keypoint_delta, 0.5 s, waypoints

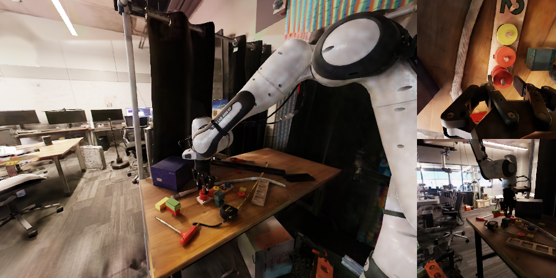R -37 400 590, 0 100 0, 68 0 -74, 41. Camera 457, -1 24 97, 100 3 0

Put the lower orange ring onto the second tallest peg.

R509477502497501506507500494
